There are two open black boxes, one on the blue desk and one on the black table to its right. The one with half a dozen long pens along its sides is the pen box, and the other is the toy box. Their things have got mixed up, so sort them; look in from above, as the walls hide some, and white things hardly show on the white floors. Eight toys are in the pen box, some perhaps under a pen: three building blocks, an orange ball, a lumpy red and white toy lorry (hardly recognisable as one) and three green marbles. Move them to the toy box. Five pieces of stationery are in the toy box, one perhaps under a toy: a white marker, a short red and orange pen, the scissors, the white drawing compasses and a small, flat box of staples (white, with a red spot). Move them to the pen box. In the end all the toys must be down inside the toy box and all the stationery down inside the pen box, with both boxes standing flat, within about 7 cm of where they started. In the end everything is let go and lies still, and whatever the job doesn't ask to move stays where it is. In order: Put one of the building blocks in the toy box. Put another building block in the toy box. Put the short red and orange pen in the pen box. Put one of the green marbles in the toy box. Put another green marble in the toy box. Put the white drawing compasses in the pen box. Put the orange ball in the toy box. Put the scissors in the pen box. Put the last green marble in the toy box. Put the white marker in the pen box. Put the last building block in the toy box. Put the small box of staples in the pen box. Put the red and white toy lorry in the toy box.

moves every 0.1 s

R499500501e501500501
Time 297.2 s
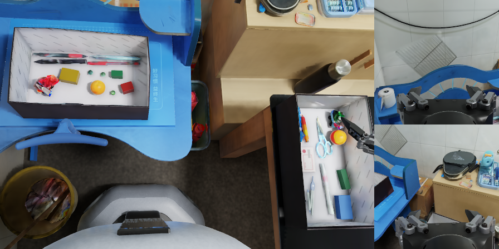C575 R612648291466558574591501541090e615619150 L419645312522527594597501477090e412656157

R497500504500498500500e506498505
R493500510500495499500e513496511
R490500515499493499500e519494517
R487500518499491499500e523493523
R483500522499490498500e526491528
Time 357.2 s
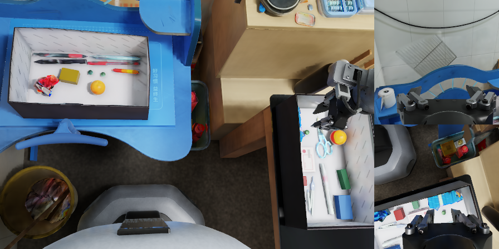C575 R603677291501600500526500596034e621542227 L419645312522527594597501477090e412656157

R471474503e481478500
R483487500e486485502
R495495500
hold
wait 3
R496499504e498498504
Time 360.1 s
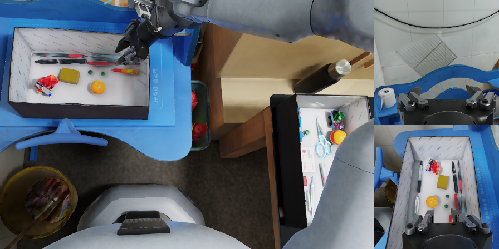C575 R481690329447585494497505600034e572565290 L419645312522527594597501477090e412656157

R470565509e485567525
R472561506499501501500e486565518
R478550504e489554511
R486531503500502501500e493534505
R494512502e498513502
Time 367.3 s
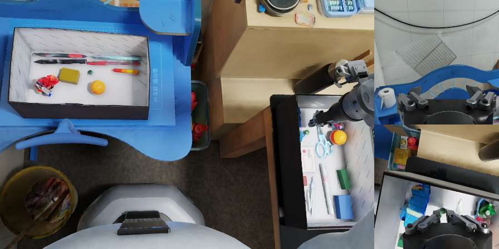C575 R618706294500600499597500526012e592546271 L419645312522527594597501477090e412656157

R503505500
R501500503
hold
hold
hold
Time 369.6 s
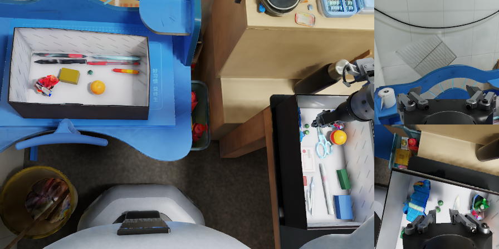C575 R618697292500600500596500526029e590540267 L419645312522527594597501477090e412656157

R499456470500500500516
R499466468500501500511
R498475471
R498488482
R498496494
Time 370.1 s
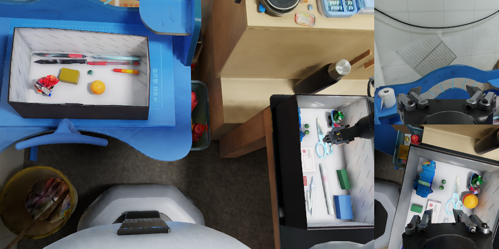C575 R618684280501600500597499525042e585528256 L419645312522527594597501477090e412656157

R499499498
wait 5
R500504495e503502501
R500515483502504501500e512506501
R500529466504509503500e524513501
R497538449504513504500e533519501
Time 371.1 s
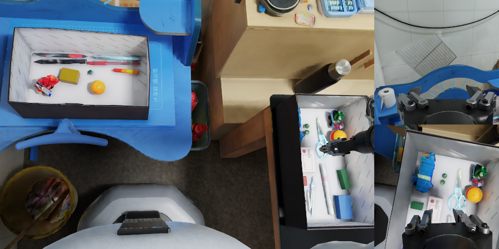C575 R619691272499600506598500519042e591531255 L419645312522527594597501477090e412656157

R494538440504516502500e536522500
R490533438504518501500e535522498
R487526441503518500500e532522496
R489518450502516500500e525519496
R492510468500510500500e515512498
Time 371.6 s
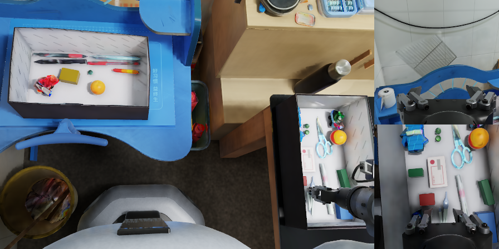C575 R616704247501599514600500491042e606541254 L419645312522527594597501477090e412656157

R497504484499505500500e506505499
R499501496
R500501498
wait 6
R501501499
R502503499
R504503499
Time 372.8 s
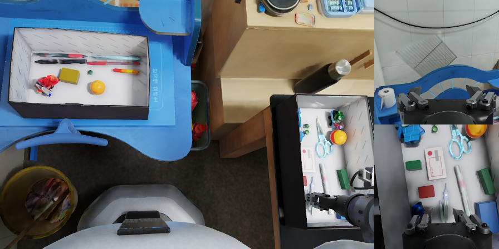C575 R615705244501599513599500488042e608543254 L419645312522527594597501477090e412656157

R504503500
R502503500
R501504500
R501505501
R501505501
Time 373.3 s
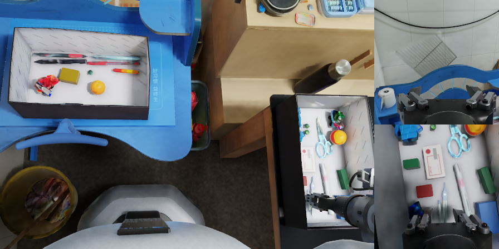C575 R616707244501599513599500488042e610545254 L419645312522527594597501477090e412656157

R501505501
R501505501
R501503501
R501502501
R501502502
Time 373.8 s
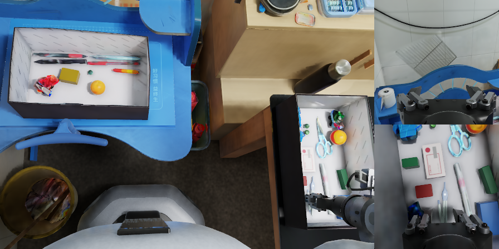C575 R616709244501599513599500488042e611546254 L419645312522527594597501477090e412656157

R501503502
R501503501
R501502500
R501502501
R501503501
R500500500
hold
R500499500
R500498500
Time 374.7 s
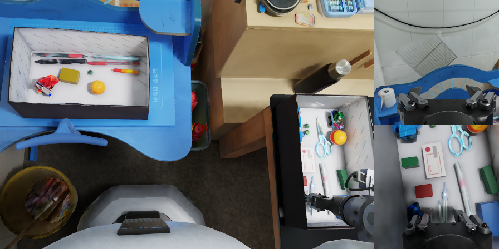C575 R616710244501599513599500488042e612547254 L419645312522527594597501477090e412656157

R500498500
R499498501
hold
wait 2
R500500501500500500460
R500500500500500500460
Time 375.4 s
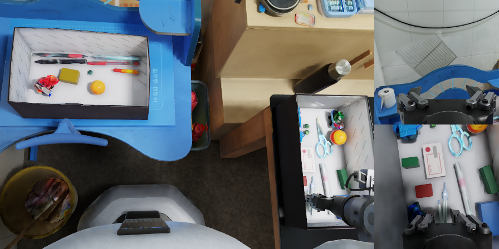C575 R616710244501599513599500488024e612547254 L419645312522527594597501477090e412656157

R500500500500500500470
R500500500500500500484
R500493500500500500483
R500486500500500500483
R499470501
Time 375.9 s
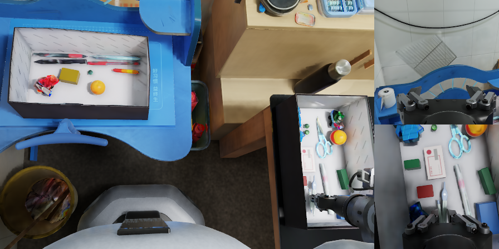C575 R615705244501599513599501489018e607542254 L419645312522527594597501477090e412656157

R498458502
R496449505
R492446507
R488445512
R485447516
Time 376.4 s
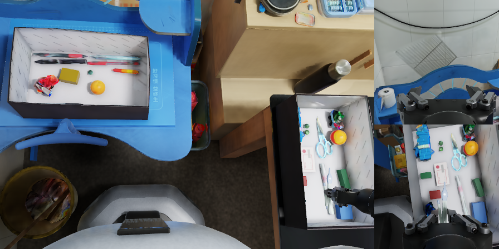C575 R611679248501599513599501488018e579521245 L419645312522527594597501477090e412656157

R480451521
R477454525e441475451
R477465524e460482449
R479473524
R487487513
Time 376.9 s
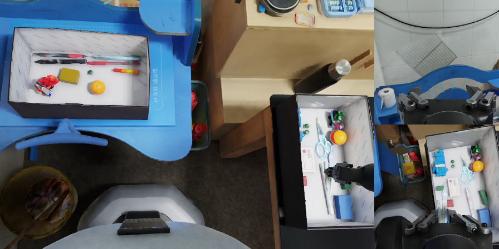C575 R600660258501599513599500488018e554511227 L419645312522527594597501477090e412656157

R497496504e499498490
Re506499493
hold
hold
hold
R500501501499499500490e501500501
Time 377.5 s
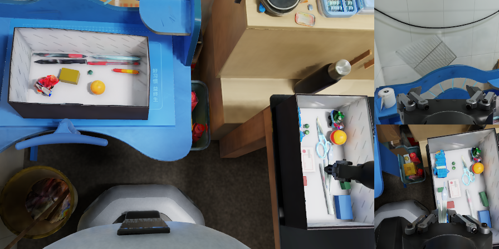C575 R600660259501599513599500488018e554511226 L419645312522527594597501477090e412656157

R499502503498495499490e502501505
R500503508496490498490e502502511
R499504514493485498490e503503517
R498506520492481497490e505505522
R494508527492477497490e505507525
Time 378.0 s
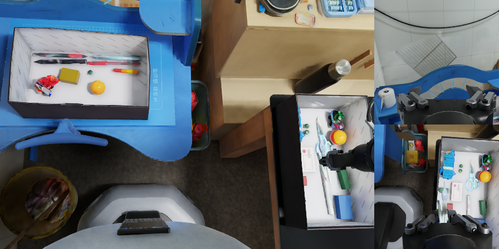C575 R598662264503600503599496513018e555513233 L419645312522527594597501477090e412656157

R489511531491474497490e505509529
R483514538491472497490e506511532
R474517543491470498490e507513535
R465520548493468499490e507516536
R454522552494467500490e507518537
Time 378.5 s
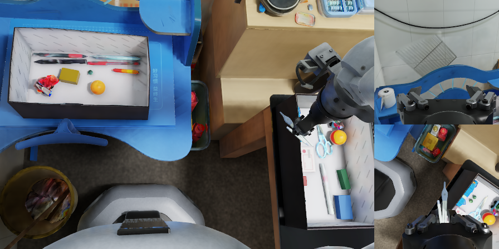C575 R586670284510599491578498562018e558519249 L419645312522527594597501477090e412656157

R443524553496467501490e508520537
R432524554498468504490e508522536
R422522552500470506490e508524535
R414518549502472507490e508525533
R408513545504475509490e507526531
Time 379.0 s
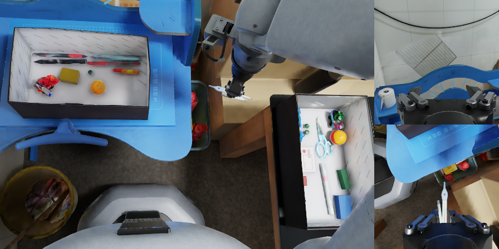C575 R549681308507600494534503594018e561530267 L419645312522527594597501477090e412656157

R406507541505478510490e507527528
R408500536506481511490e507527526
R410494532506485512490e507526523
R419489528506488511490e506525520
R428486524506490511490e505523517
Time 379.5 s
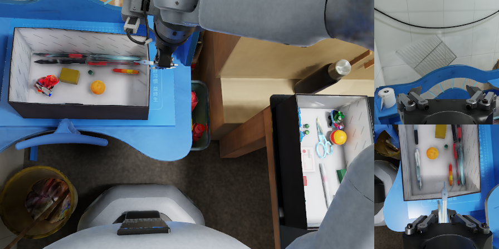C575 R505680324489599504504496600018e564543278 L419645312522527594597501477090e412656157

R440485520505493510490e505519514
R454485516504496508490e504516511
R466488512503498506490e503512508
R480492508502499504490e502508505
R492497504e501503502
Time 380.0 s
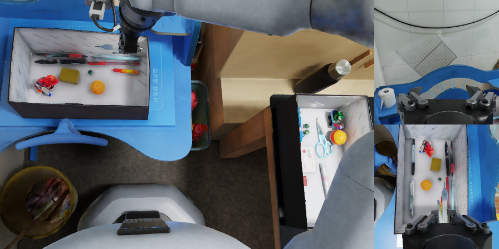C575 R487674329478597508498491600018e565550283 L419645312522527594597501477090e412656157

R499499503
hold
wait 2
R499508502499500499490e497507505
R499532504497500498490e493526516
R499560502493500497490e488549527
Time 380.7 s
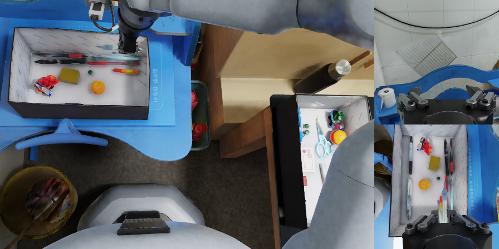C575 R487682331480598506498493600018e564556287 L419645312522527594597501477090e412656157

R500581497491500495490e486567531
R500586492491501495490e485573527
R499576486492501496490e487565518
R500550489495501498490e492543509
R499520495e496518503
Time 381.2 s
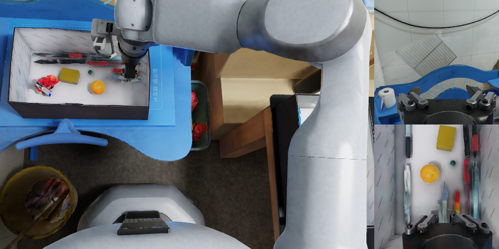C575 R488716326487599494499506600018e558584297 L419645312522527594597501477090e412656157

R499503501
R499499502
R499499501
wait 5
R500505501
R500509500
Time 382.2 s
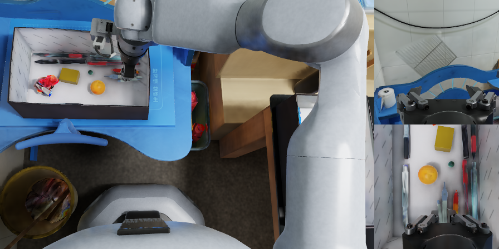C575 R487717327486599495499505600018e558585297 L419645312522527594597501477090e412656157

R501511499
R501509498
R501507499
R500504499499499499518
R501502499499499499517
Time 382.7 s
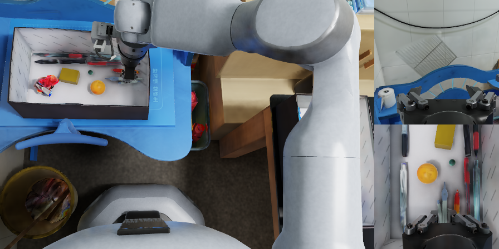C575 R487720327487599494498506600025e557587297 L419645312522527594597501477090e412656157

R500501499500500500515
R501502499
R501502498
R501501497
hold
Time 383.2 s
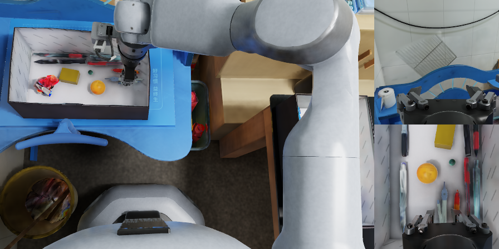C575 R487720327487599494498506600034e557587297 L419645312522527594597501477090e412656157

R500494499
R500488500
R499478501500500500527
R500473501500500500527
R499482501500500500519
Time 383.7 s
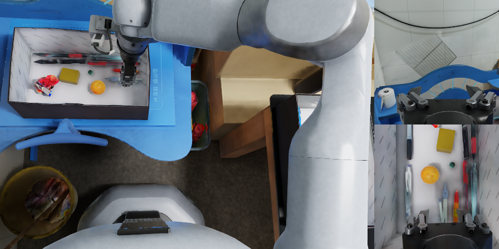C575 R487713327487599494498506600059e558582297 L419645312522527594597501477090e412656157

R500493501500500500505e498492499
hold
hold
hold
hold
R478499492500500508500e507507501
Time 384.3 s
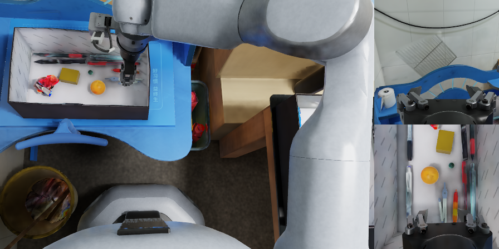C575 R486711327485599494498506600061e558581296 L419645312522527594597501477090e412656157

R439493479500501521500e519520502
R432489475499502523500e521525502
R463492483499501513500e511515501
R492497496500500504500
hold
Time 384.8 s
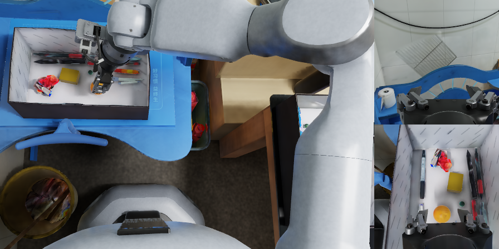C575 R467708320463593494498506600061e564587297 L419645312522527594597501477090e412656157

hold
hold
R501507500
R501513499
R501516499
R500516499
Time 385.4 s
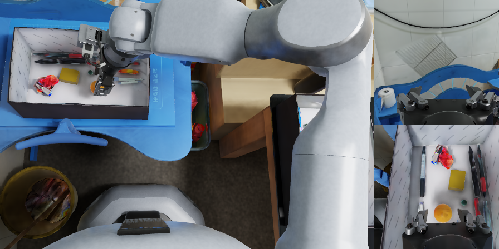C575 R467713319463593494498506600061e563590297 L419645312522527594597501477090e412656157

R500516500
R501516500
R501512501
R500508501
R499505501
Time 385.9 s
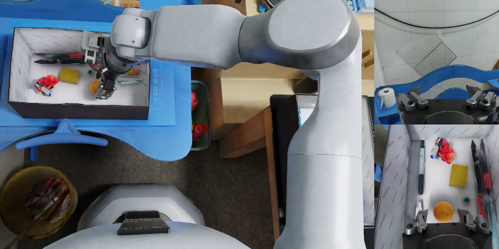C575 R467718319463593494498506600061e562593297 L419645312522527594597501477090e412656157

R499503501500500499460
R500502501500500499460
R500501501500500500460
R501501501500500500463
R501501501500501500463
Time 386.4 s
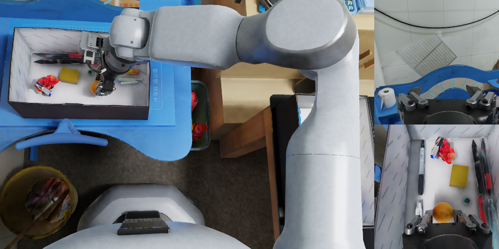C575 R467719319463593494498506600038e562593298 L419645312522527594597501477090e412656157

R501500501500501500463
R501493501
R500485500
R502467498
R504454496
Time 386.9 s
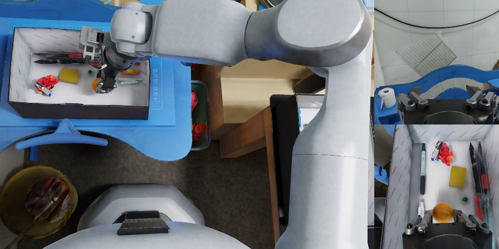C575 R469711319464593494499506600038e565588296 L419645312522527594597501477090e412656157

R510446494
R514444490
R521445486e523449483
R525447483e522445478
R534453482
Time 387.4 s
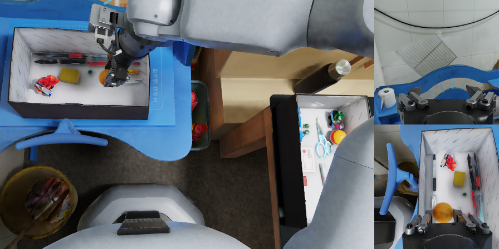C575 R479684314463593494499506600038e576566289 L419645312522527594597501477090e412656157

R537456480
R532466481e521459470
R527474483e510460471
R517487490
R506496496
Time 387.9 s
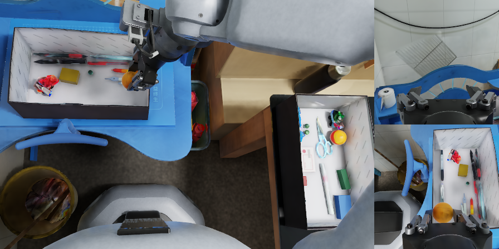C575 R492671307463593494499506600038e586550278 L419645312522527594597501477090e412656157

R500500497
hold
hold
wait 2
R503500500e499498499
R512503499500502497490e499494496
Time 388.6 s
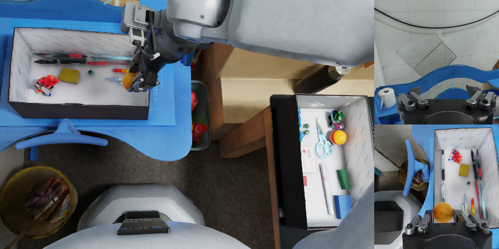C575 R493671307464593494499506600038e586549276 L419645312522527594597501477090e412656157

R526507497499504494490e497488492
R540510495498506491490e496482488
R554511494498509489490e495477483
R566510493498512487490e495473478
R575507490497515486490e494470473
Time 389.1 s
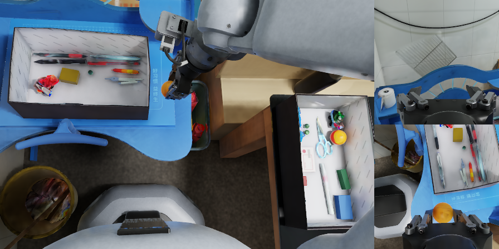C575 R518675304479598495517508598038e584538268 L419645312522527594597501477090e412656157

R583502487497518485490e493468469
R588496483498521485490e494468463
R589491478499524487490e494468459
R587487472499526488490e493470456
R582483466499528490490e493473454
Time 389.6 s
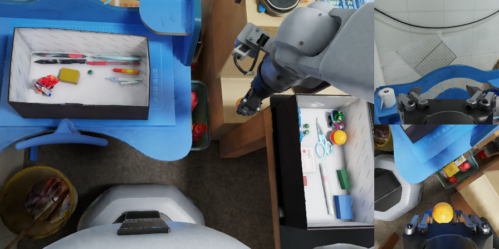C575 R562671294500600496557503582038e582523249 L419645312522527594597501477090e412656157

R575481461500529492490e493476452
R566481458501530494490e493480451
R554483456501530496490e493483453
R542485456501529498490e494487455
R531488458502526500490e494490457
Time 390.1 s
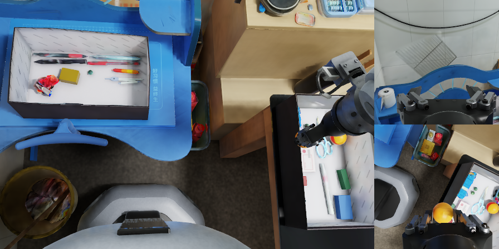C575 R590663274505600496591497542038e579514225 L419645312522527594597501477090e412656157

R523491462503524501490e495493460
R515494467503521502490e496496465
R508496473502517503490e496498472
R504497481501512502490e497499481
R502498489501507501490e498499489
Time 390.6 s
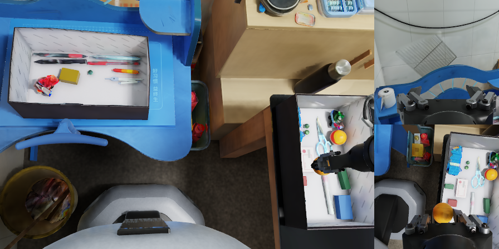C575 R596660261500600500599500513038e577512211 L419645312522527594597501477090e412656157

R501499495e499500495
hold
hold
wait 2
R506509501e510503511
R518533502500498500490e533511533
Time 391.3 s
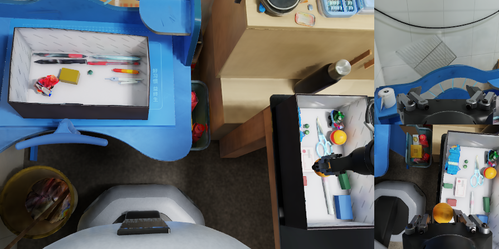C575 R598663261501600501599499512038e581515213 L419645312522527594597501477090e412656157

R531564497500497501490e559527557
R537586483e574545566
R536592463497502501490e573559560
R529579452497504500490e560559543
R519552459497504500490e537542524
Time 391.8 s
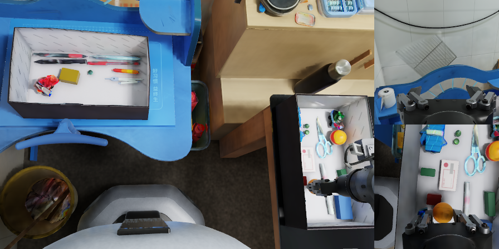C575 R614702249500600501599500512038e610535238 L419645312522527594597501477090e412656157

R508521479e515519509
R504505496
R502501501
hold
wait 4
R501504500
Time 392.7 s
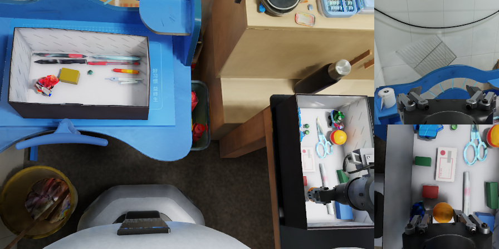C575 R615705246500600500599500511038e614540240 L419645312522527594597501477090e412656157

R501507500
R500506500
R500504500
R500502500500500500516
R500501500500500500516
